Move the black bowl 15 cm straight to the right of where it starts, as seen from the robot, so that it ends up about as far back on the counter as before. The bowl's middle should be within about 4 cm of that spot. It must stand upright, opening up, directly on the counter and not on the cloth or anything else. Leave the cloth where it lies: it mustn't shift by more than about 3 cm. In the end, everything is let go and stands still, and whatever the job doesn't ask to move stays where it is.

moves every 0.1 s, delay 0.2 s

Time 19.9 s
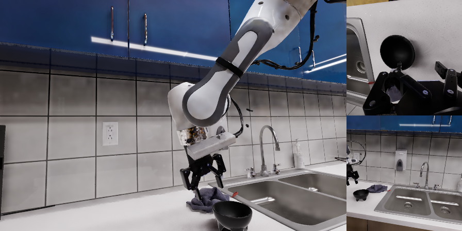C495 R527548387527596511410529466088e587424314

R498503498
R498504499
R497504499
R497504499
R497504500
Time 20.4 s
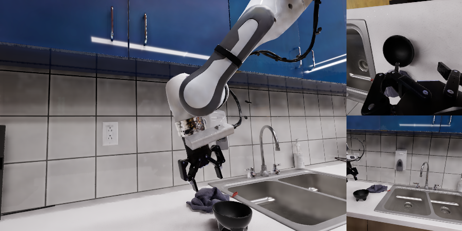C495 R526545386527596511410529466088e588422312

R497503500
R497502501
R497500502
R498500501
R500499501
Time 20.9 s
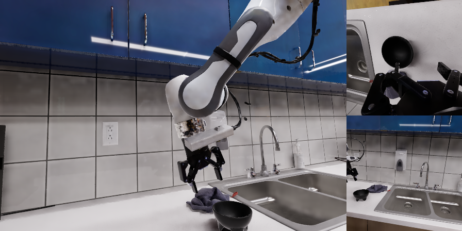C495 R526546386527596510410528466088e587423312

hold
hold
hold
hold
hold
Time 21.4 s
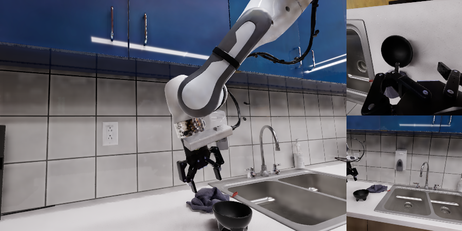C495 R526546386527596510410528466088e587423313

hold
hold
hold
hold
hold
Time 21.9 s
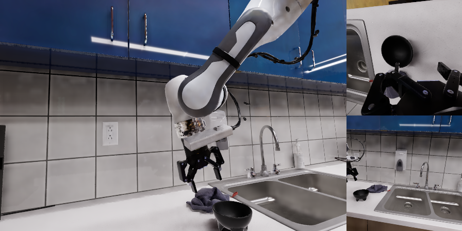C495 R526546386527596510410528466088e587423313

hold
hold
hold
hold
hold
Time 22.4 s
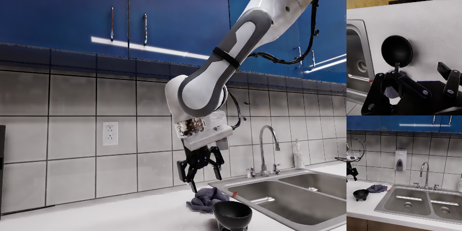C495 R526546386527596510410528466088e587423313

done
